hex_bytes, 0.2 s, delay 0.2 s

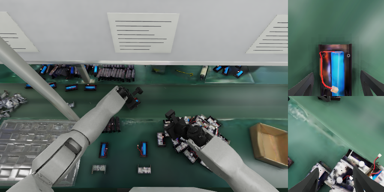R 139 745 245, -41 77 49, 77 0 64, 48. L -65 878 444, 27 94 19, 58 0 -81, 69. Base. Head 0 60. Camera 878, 1 87 49, 100 -1 0

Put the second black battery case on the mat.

80080080080080080071680B7F37FB800800800411800800800800800
